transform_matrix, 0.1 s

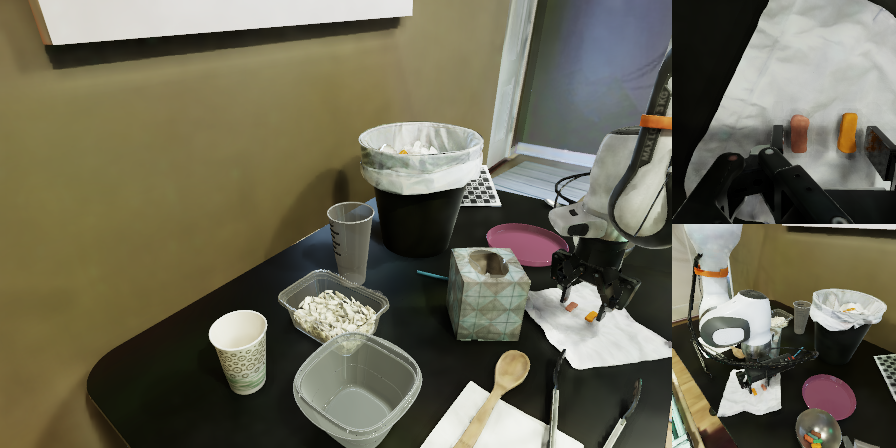R 323 -155 21, 0 0 -100, -99 17 0, 64. Camera 221 604 543, 63 -62 -46, -72 -69 -4
matrix: -0.168 -0.986 0.001 0.323 -0.986 0.168 -0.004 -0.155 0.004 -0.002 -1.000 0.021; gripper: 0.064

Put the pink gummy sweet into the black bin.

matrix: -0.168 -0.986 -0.005 0.322 -0.986 0.168 0.001 -0.155 -0.001 0.006 -1.000 0.021; gripper: 0.023
